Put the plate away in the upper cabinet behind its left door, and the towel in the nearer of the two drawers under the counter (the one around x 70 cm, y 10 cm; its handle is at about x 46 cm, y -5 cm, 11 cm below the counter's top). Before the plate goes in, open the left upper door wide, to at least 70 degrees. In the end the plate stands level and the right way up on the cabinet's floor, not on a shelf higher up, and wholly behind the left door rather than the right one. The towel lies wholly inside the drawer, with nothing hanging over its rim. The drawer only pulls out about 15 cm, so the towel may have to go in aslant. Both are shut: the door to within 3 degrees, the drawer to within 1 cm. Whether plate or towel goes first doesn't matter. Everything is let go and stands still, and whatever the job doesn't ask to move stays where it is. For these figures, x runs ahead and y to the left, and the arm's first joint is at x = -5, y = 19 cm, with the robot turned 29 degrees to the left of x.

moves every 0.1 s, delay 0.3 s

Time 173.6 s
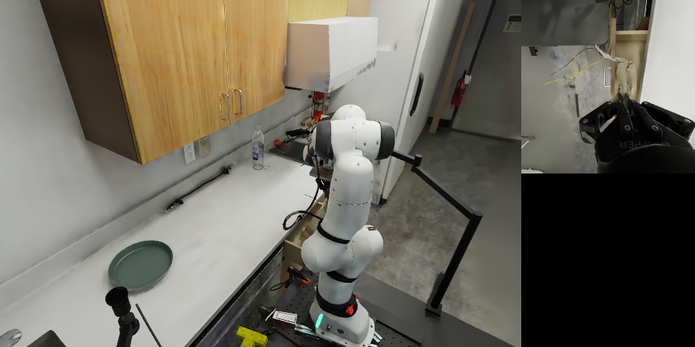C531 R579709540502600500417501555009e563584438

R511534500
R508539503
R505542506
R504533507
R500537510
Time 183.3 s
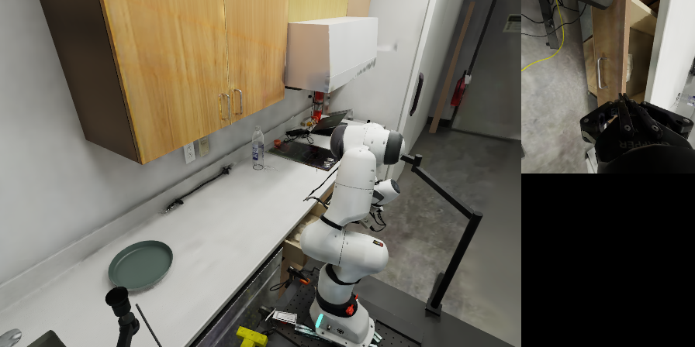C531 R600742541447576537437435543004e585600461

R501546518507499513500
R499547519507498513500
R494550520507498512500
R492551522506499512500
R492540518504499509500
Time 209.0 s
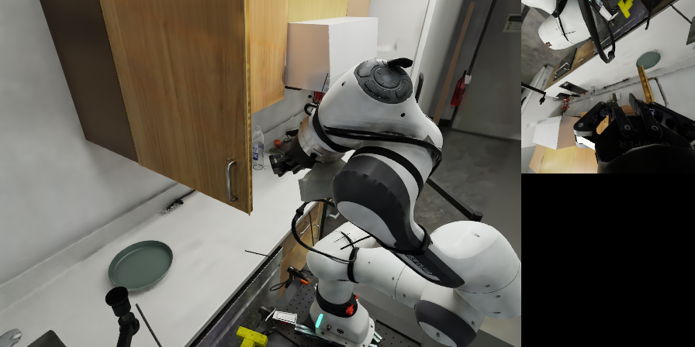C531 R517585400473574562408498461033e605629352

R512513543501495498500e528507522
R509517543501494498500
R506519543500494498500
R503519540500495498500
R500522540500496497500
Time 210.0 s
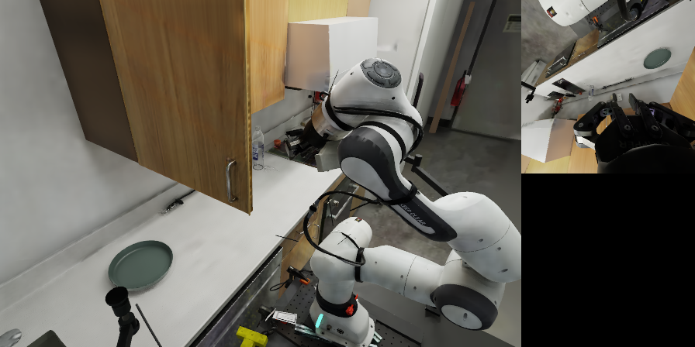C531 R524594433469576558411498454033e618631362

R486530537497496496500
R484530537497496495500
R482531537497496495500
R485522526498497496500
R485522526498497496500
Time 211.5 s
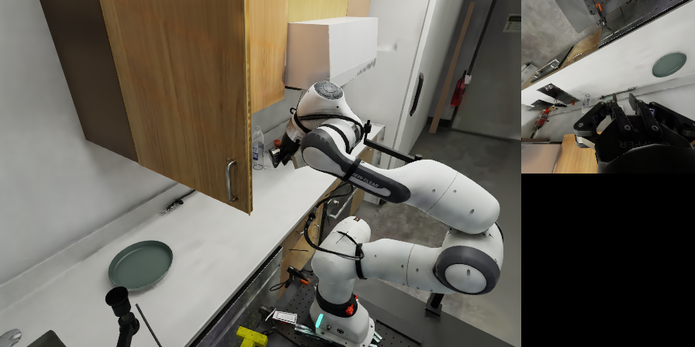C531 R514621469471584545414498448033e618619372

R485521526498497495500
R486519523498497495500
R487516520498497496500
R488514518498497496500
R489512516499497497500
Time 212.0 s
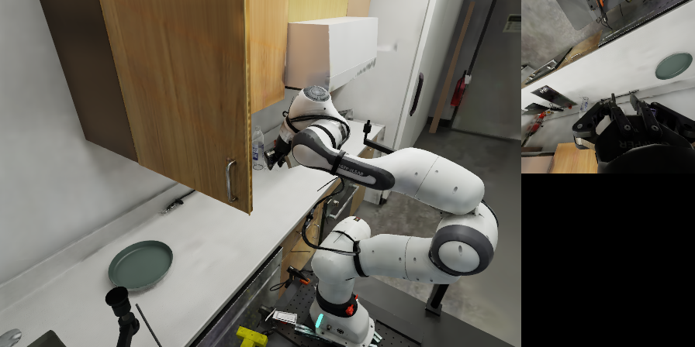C531 R510629479472587542415498447038e615611376

R490510513499497497500
R491508510500497497500
R492507509500497497500
R492507508500498497500
R492507508500498497500
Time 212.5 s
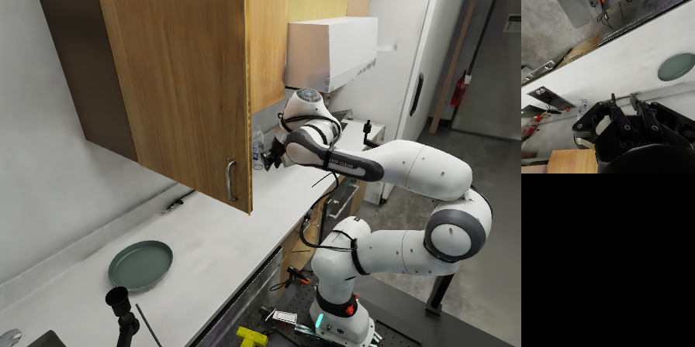C531 R508634485473588539416498446038e612606380

R492507508500498497500
R493505506500497497500
R494503504500497498500
R494501502500498498500
R495500501
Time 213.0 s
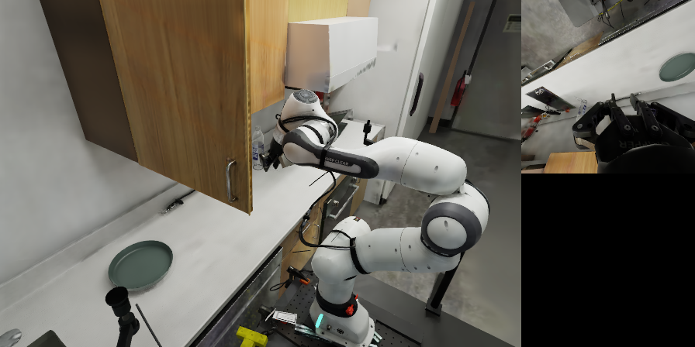C531 R507636487474589538416498446038e611604381

R495499500
R495499500
R495499500
R496499500
R498499501
hold
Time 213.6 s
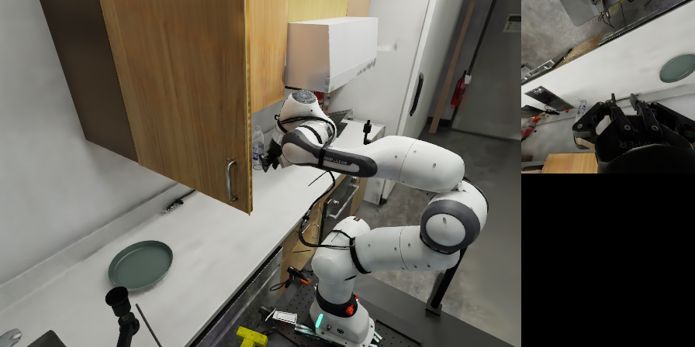C531 R507636488474589538417499445038e610603382

hold
hold
R502500499
R502500498
R502500498
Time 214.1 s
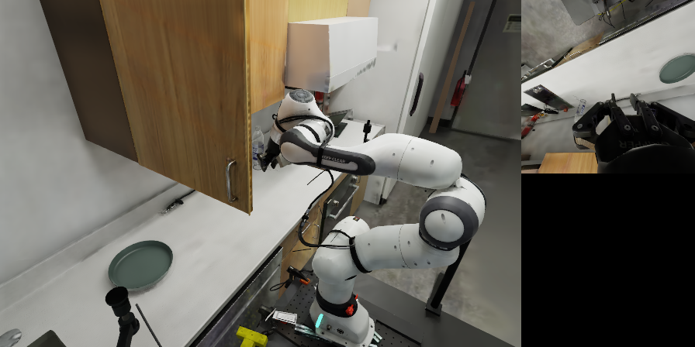C531 R506636488475589538417500444038e610602384

R502500498
R502500498
R502500498
R499500499e499499500
R491501500499500500500e493493502
R479504501499499499500e483485505
R462508503497499499500e469474510
R444513504496498499500e453463516
R427521507494498499500e437455523
R415531510492499499500e423451530
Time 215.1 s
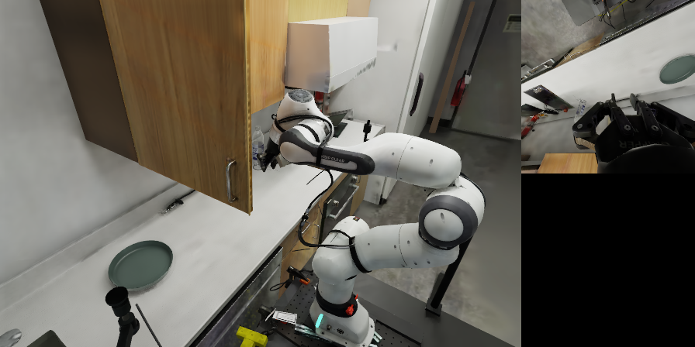C531 R504637488475589537417501444038e606599386

R407542512490499499500e411452537
R401554512489499499500e403457544
R397565510487499500500e397465551
R396576506484500501500e395475558
R398585502482501502500e396487563
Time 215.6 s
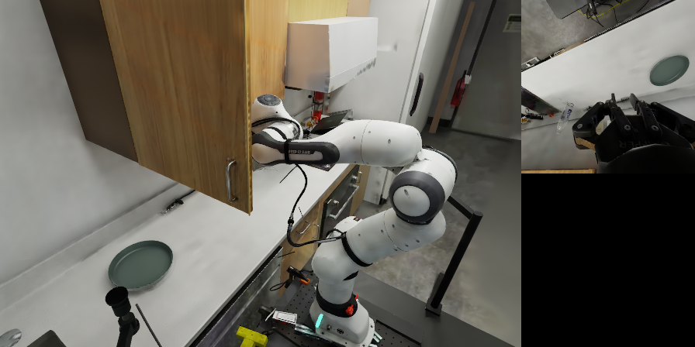C531 R476647487474593528420496440038e587587396

R402591497481502504500e400498567
R408594493480503505500e406509568
R417593489479505506500e415519567
R426589486479506506500e423526564
R435582484480507506500e434530559
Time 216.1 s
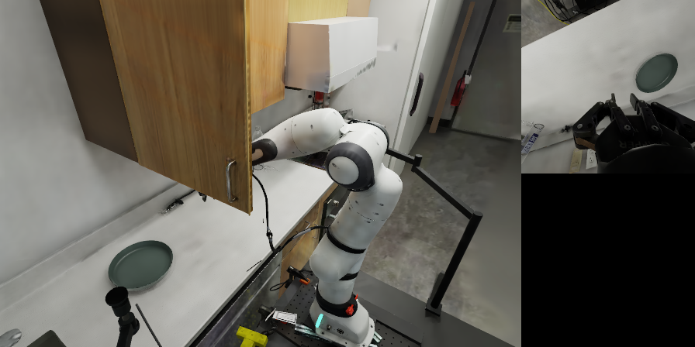C531 R441677484473596508421482442038e555581415

R445572486482507506500e446532553
R455559489484508506500e457531546
R465545493488507506500e469526536
R476529498491506505500e480519526
R485515502495505504500e490511516
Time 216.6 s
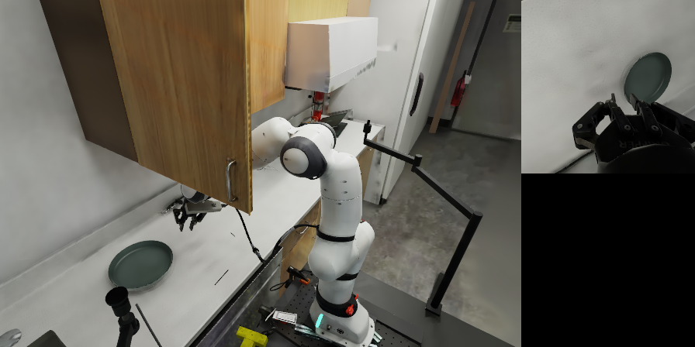C531 R420708476469594487418467453038e532589434

R491505505497504504500
R495500506498503504500
R497499506499503503500
R499500506499503503500
R499501506499503503500
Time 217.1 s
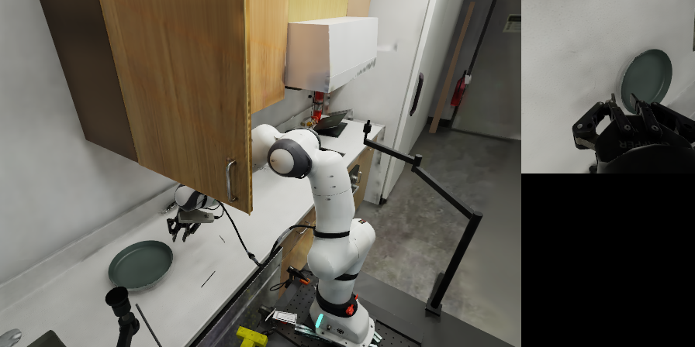C531 R414715474466592482418462458038e526594442

R500502505499502502500
R502503503
R502502501
hold
hold
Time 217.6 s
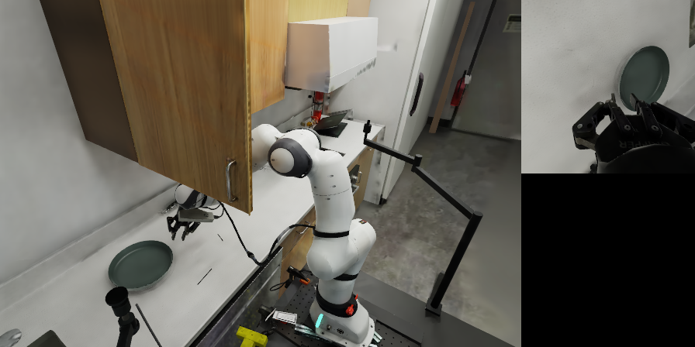C531 R413715476464591482417460461038e526594442

hold
hold
hold
hold
hold
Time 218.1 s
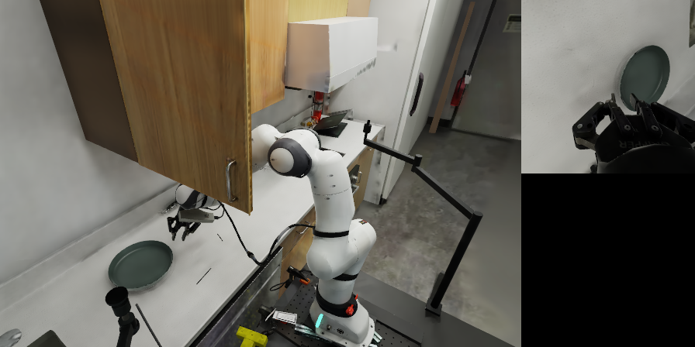C531 R413715475464591482418459460038e525595443

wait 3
R495512497
R489525493
R487528492
R484534491500500500495
R483534493500500500495
R482532495
R483525498
R483521500
R484518501
